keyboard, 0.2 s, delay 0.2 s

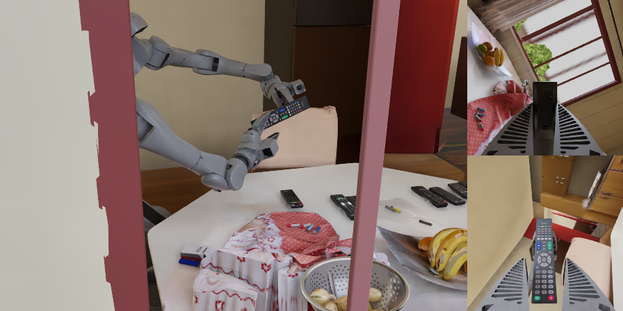R 130 520 1733, 44 -26 86, 39 92 7, 72. L 212 475 1812, 15 0 -99, -41 -91 -6, 40. Camera 834, 0 34 94, 100 0 0

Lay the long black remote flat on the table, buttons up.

R> d4 r4 w9 x6 L> x40
